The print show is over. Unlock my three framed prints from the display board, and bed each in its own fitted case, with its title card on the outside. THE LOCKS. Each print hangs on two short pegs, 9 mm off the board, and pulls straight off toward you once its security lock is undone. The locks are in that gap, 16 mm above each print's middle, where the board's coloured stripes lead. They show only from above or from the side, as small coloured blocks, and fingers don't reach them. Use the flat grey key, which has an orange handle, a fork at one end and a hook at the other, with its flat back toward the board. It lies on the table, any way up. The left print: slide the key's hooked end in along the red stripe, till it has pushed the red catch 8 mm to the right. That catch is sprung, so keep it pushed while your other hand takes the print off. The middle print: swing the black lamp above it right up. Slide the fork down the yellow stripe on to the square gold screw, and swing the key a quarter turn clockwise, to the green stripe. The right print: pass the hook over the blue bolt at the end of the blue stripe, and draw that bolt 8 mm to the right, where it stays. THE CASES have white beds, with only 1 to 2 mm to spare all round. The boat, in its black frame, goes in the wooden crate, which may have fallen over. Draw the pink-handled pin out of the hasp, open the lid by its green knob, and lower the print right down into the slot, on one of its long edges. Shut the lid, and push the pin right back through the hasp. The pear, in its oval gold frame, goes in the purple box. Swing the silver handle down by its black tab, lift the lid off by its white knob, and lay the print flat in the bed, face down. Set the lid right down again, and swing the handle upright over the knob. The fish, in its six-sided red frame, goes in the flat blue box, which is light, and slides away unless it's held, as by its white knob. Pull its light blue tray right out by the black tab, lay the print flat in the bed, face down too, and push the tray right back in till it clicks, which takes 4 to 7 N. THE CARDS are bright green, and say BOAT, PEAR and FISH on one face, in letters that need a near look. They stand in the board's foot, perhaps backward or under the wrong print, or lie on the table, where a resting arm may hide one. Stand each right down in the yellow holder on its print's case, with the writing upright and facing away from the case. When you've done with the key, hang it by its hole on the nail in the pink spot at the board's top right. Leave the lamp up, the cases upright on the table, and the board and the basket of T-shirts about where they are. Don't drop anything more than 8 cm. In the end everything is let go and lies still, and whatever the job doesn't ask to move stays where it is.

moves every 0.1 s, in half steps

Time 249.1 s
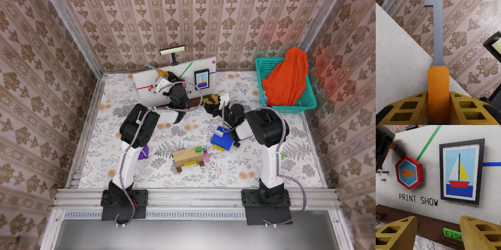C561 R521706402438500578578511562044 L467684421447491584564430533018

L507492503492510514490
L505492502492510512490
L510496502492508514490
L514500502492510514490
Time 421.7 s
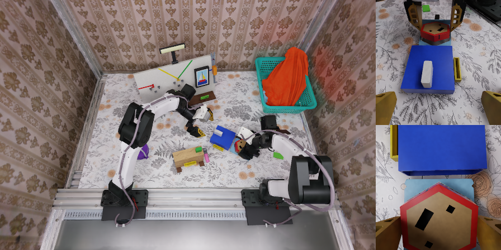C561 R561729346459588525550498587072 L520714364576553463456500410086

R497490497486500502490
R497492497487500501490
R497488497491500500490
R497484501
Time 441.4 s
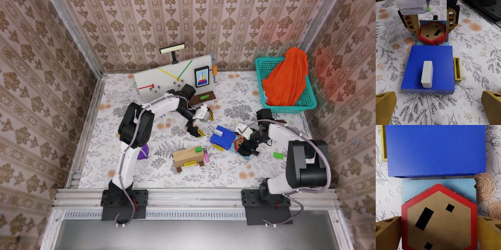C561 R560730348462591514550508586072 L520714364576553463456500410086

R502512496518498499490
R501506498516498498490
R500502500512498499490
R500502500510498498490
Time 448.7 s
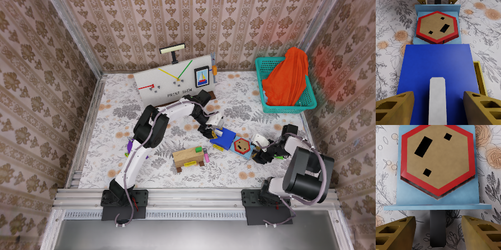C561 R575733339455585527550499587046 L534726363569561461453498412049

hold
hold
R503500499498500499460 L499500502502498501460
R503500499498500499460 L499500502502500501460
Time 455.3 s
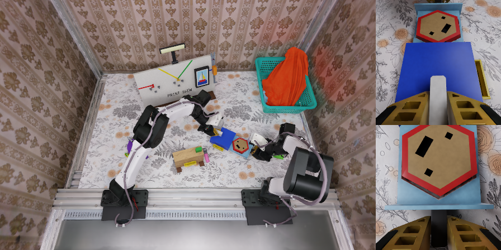C561 R574733340455586526549500587014 L533727363569562462453499412014

hold
hold
hold
R489498506
R481498513
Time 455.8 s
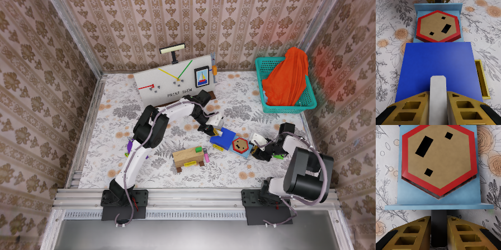C561 R573733340455586525548500588014 L533727363569562462453499412014

R467498520
R461500524
R462502522
R475504513498506504490
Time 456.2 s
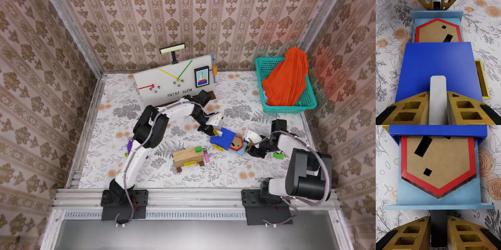C561 R567732344455586526546498589014 L533727363569562462453499412014

R480504511498508504490
R483504510498506504490
R480506511498506504490
R480506511498504504490
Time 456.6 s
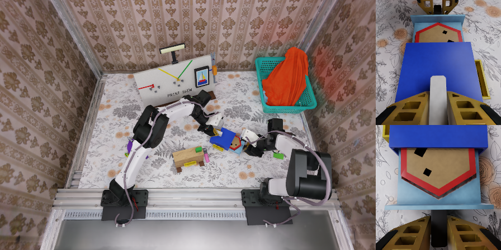C561 R565732345455586526547499588014 L533727363569562462453499412014

R480506511498504504490
R480506511
R479506513
R484506511
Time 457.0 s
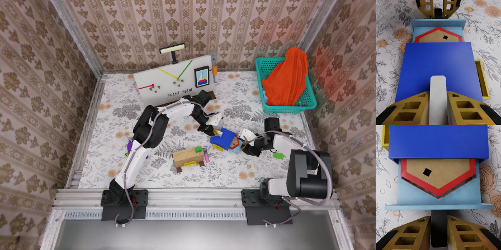C561 R562732346455586526548498588014 L533727363569562462453499412014

R490506509
R493506506
R494506504
R496506505
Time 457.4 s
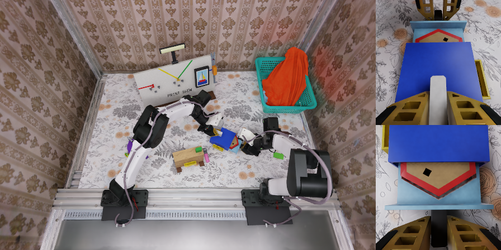C561 R562732346455586526548499588014 L533727363569562462453499412014

R496506505
R498504504
hold
hold
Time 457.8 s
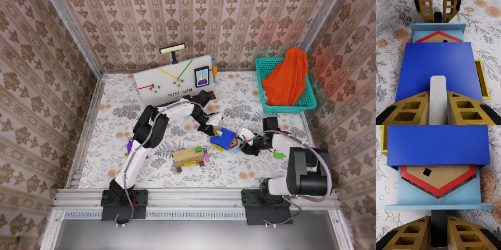C561 R561733346454585525548500588014 L533727363569562462453499412014

hold
R488502508507502514514
R476502515514500528511
R462502521522500540508
R458504512520500544500
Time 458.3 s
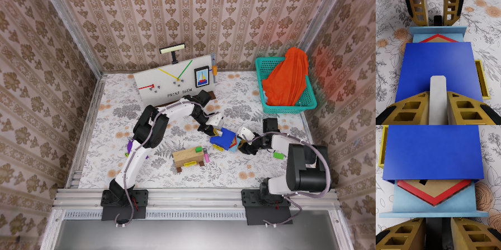C561 R558734349445578531548500588024 L533727363569562462453499412014

R464500508518500539500
R468492512514498528500 L504500500
R473490512509498519500 L505500498
R475494507505498513500 L507500499
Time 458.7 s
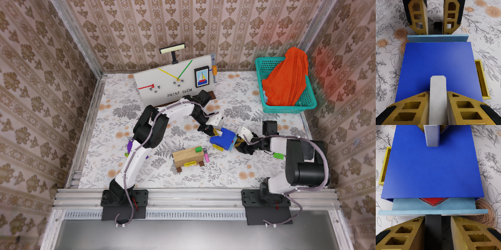C561 R554733352437569536549500587024 L533727363569562462453499412014

R480498500502500510500 L508500497
R481500498501500507500 L508500497
R478500499502498505500 L508500497
R478502501 L506500496
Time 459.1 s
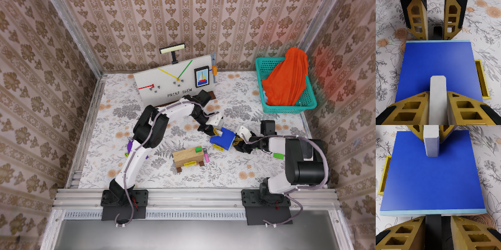C561 R552733353436567537549500587024 L533727363569562462453498412014

R482504496 L506500496
R485502495 L509500495
R485500494 L510500493
R485500494502496505500 L510500493
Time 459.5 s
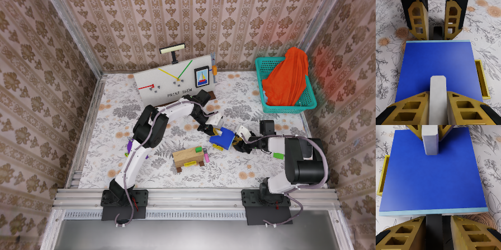C561 R552733353436568537550501586024 L533727363569562463454498411014

R485500494503496503500 L509500495
R485500494503496503500 L509500495
R485500494503494503500 L509500495
R485500494502494505500 L508500492
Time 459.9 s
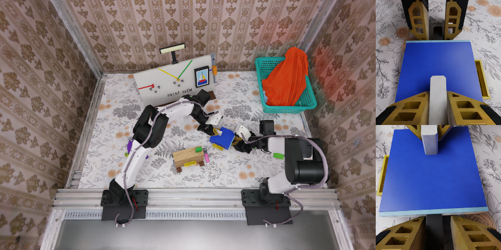C561 R552733354437568537551500586024 L533727363569562463454499411014

R486498492502494505500 L508500492
R486498492502494505500 L508500492
R486498492502494505500 L508500492
R486498492502494505500 L508500492
R486498492502494505500 L508500492
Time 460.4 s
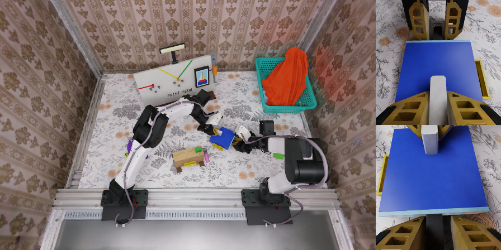C561 R552734354437568537551500586024 L533727363569563463454499411014

R486498492502494505500 L508500492
R506482485501496503500 L507500494499502497535
R529466480 L505498493499500497535
R535442491500506500500 L501498498501502498522
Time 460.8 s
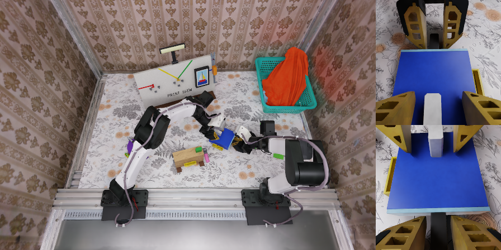C561 R552731353435566538550500587024 L536726360568562461452498412047

R536422507499514497500 L487500514
R521438507496510498500 L478500525
R502450521490516498500 L468486532
R486466527483522499500 L460474537
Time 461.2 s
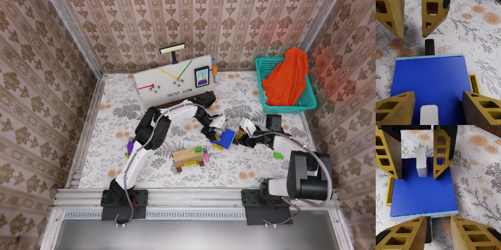C561 R553721357436564543553497585024 L537725360568562461451499413047

R477462542484528497500 L454464539
R490468542489528495500 L450470535
R495472555490534493500 L444466532499496502500
R493478565492538492500 L443458529
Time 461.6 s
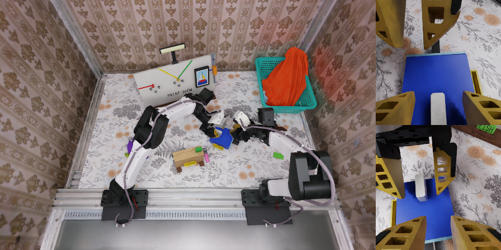C561 R546715363438565544559502581024 L535722362569562462452499412047

R483472582495540491500 L443448529
R496476573499536493500 L448450529
R499478581501540494500 L433458508506494496500
R497482586501542492500 L418468483511490494500
